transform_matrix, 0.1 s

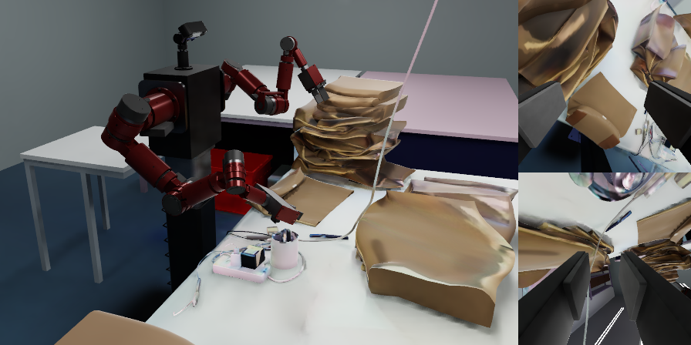R 550 -330 197, 43 73 -53, -79 59 17, 27. L 463 400 419, 55 -1 -84, 49 -81 33, 78. Camera 936 -1742 866, -32 88 -34, 94 34 0
right matrix: -0.439 -0.788 0.432 0.550 -0.343 0.591 0.730 -0.330 -0.831 0.173 -0.529 0.197; gripper: 0.027
left matrix: 0.681 0.487 0.547 0.463 0.588 -0.809 -0.013 0.400 0.436 0.331 -0.837 0.419; gripper: 0.078

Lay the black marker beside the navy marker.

right matrix: -0.365 -0.824 0.434 0.543 -0.331 0.551 0.766 -0.348 -0.870 0.136 -0.474 0.188
